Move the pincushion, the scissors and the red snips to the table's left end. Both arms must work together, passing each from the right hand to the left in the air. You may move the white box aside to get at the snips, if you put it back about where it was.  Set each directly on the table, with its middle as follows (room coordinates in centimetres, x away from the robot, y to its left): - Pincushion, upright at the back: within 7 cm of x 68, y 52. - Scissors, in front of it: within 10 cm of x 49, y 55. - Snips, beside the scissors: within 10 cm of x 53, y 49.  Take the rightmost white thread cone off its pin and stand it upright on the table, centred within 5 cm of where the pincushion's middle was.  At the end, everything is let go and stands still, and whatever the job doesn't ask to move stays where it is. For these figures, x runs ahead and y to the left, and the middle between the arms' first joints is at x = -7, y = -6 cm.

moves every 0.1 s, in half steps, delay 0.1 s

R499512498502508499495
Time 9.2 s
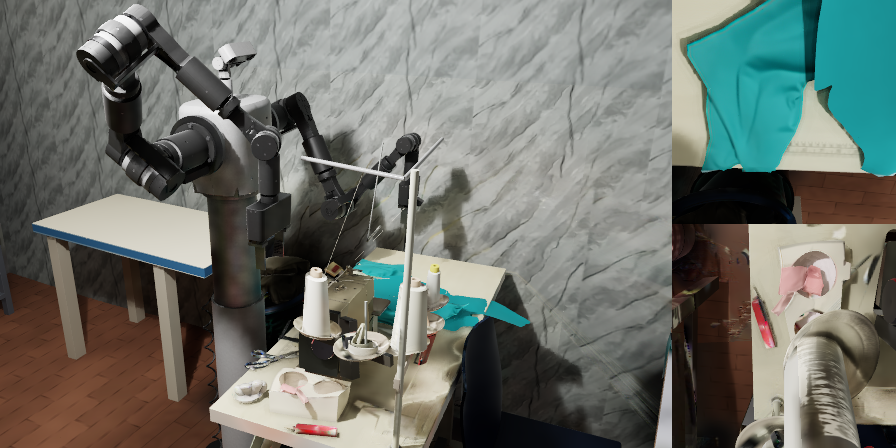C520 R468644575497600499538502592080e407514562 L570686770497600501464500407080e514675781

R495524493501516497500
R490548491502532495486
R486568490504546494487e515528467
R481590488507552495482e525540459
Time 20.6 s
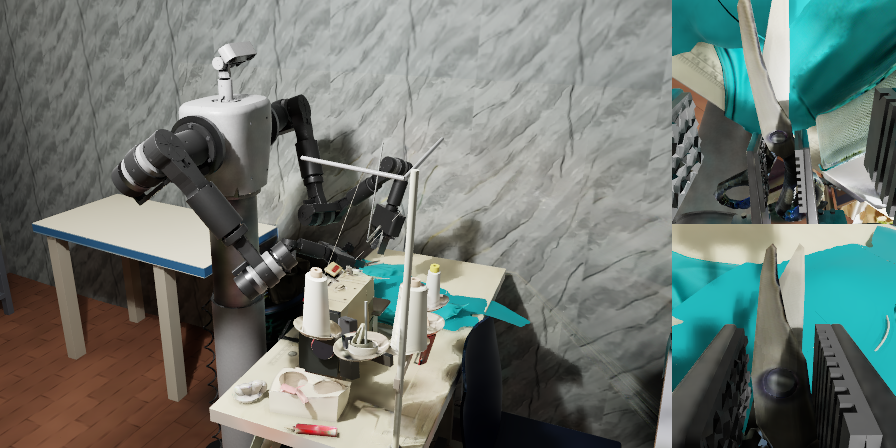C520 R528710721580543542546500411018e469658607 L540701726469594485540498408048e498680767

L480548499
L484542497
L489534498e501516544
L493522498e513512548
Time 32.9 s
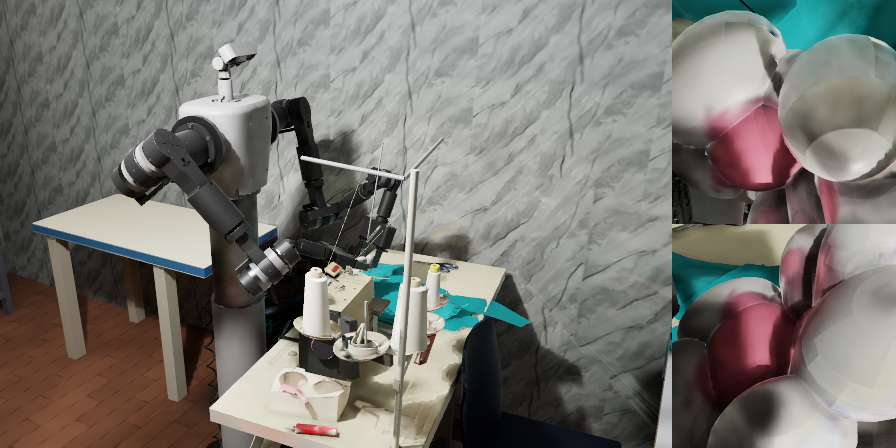C520 R528710721580543542547500411071e471655607 L532710723470594482548499412077e499686785

L496508501501502502460e509498514
L501502504503502501460
L502500499500500500460
L500500500500500500460
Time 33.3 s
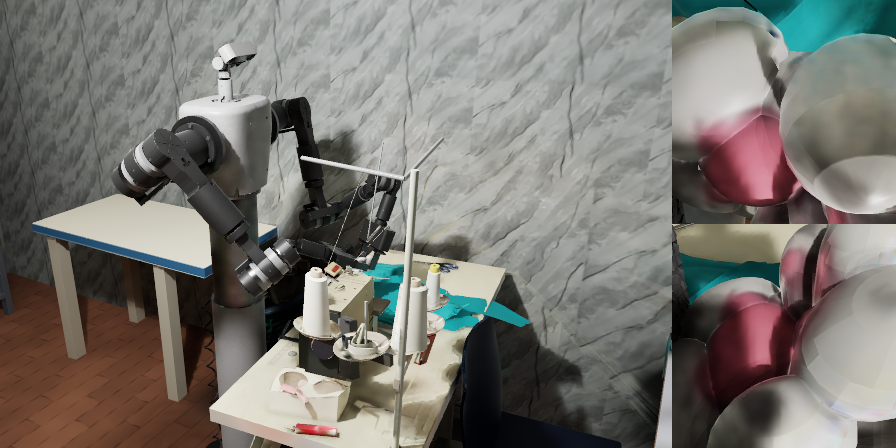C520 R528710721580543542546501411071e471655607 L531712723468593483547499412067e500686787

L501500502500500500460
hold
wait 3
R498500501500500500514
R500500500500500500510
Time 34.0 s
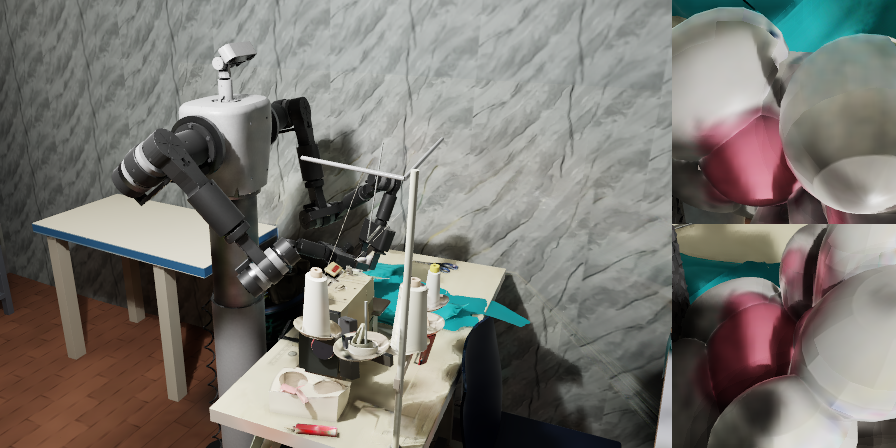C520 R528710721580543542546500411073e471655607 L531712723469593483547499412067e500686787

R500500500500500500506
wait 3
R495500498 L503500501
R490498495 L508502504
R468496488 L526504514500496500490
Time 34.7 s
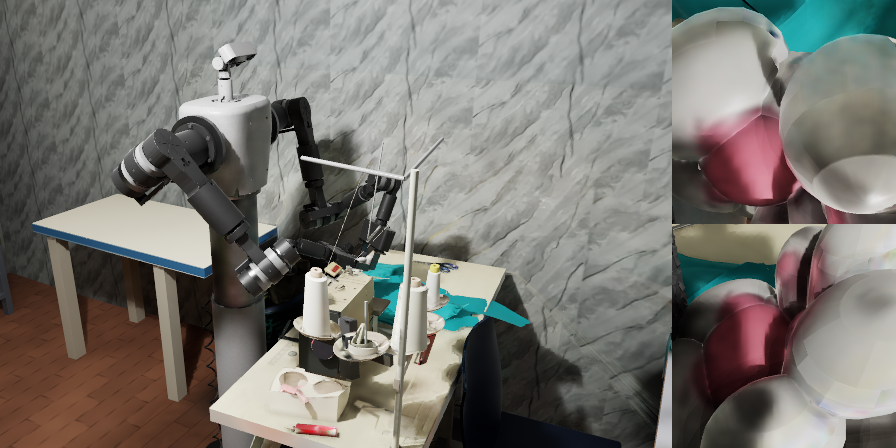C520 R528709721580543542546500411082e471655607 L532712724469593483547500412067e500686787

R449496482 L545504524500494500490
R422498473501498502495 L571508536502482499490
R402498470501498502495 L589512546504468499490
R392508454500500500480 L603516554506454500490
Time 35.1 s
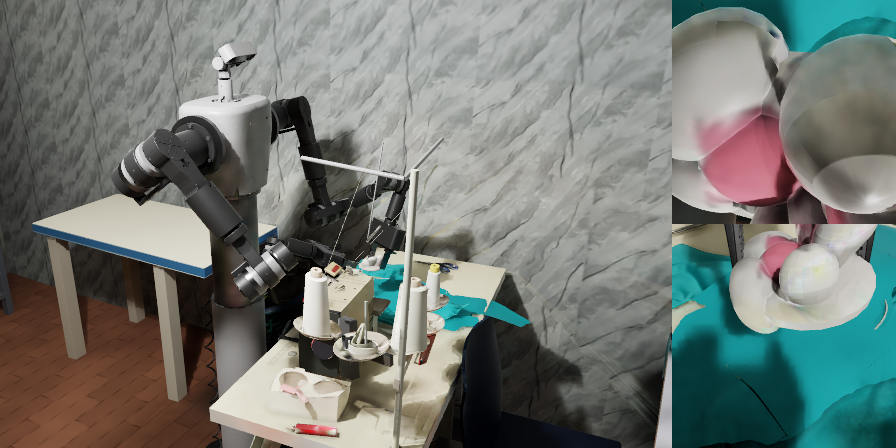C520 R515707718580542543547500412079e468658603 L543714729470593481555500416067e504684790

R388516443501502502481 L614520561506444500490
R397528423499504503467 L616522562504440499490
R406532411499506503472 L617522564504438501490
R417536394499512503475 L615522564504436501490
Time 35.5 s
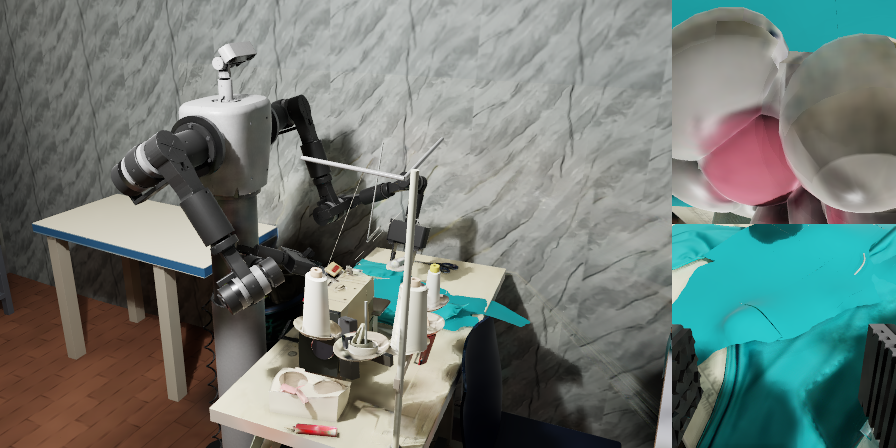C520 R494709705581541541545500411042e460664594 L566719741480594474584503446067e509682794

R425536387499514503484 L616520566504436499490e525482497
R433534382499516503492 L614520567502438499490e526478495
R440532377499518503500 L613518563502438499490
R444532376499518503500 L611516566501438497490
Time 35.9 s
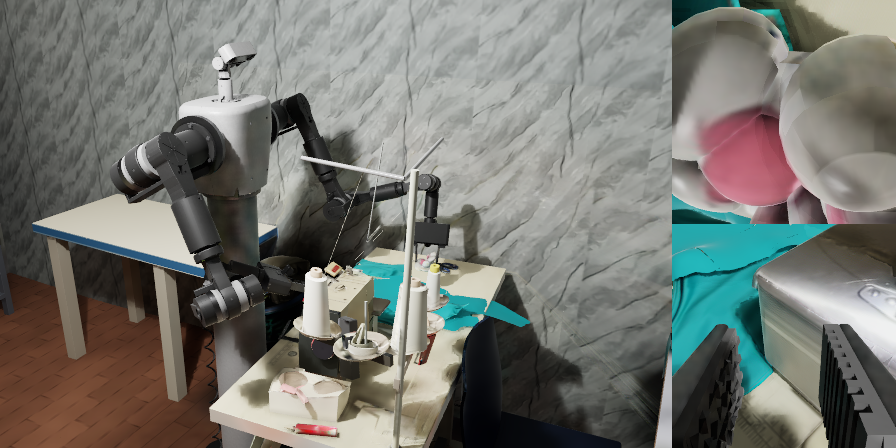C520 R480715681585541532535500406022e449669580 L591724755494595470600503492067e514678795

R443530374498518501500 L613516570499438498490
R446526371498516501500 L612516572499438498490
R450522369499514498500 L612514574499436496490
R456518367499512496500 L605516572499438496490
